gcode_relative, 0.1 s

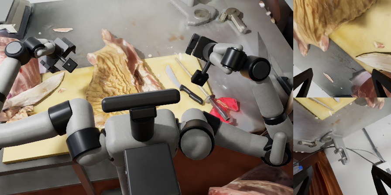R 278 -245 378, 78 1 -63, 29 88 38, 89. L 452 247 223, 35 -24 -90, -55 73 -41, 89. Camera -364 48 1040, 58 -9 -81, -16 -99 0

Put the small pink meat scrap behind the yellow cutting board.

T2 G91 G1 X-3.4 Y2.3 Z-12.3 A0.9 B1.9 C0.3 S89.3
